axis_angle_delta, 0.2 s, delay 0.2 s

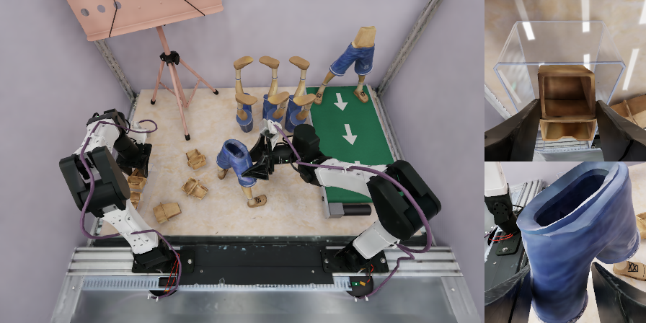R 246 36 197, -6 100 -2, 96 5 -29, 59. L 295 426 73, 3 -3 -100, -12 -99 3, 55. Camera -117 19 860, 50 3 -87, 0 -100 -4

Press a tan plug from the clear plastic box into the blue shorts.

right position: 0.2 -0.1 -0.2; rotation: -0.37 0.07 -0.92 0.7; gripper: 1.8
left position: 3.7 -2.8 6.2; rotation: 0.18 -0.98 -0.09 16.0; gripper: 1.4
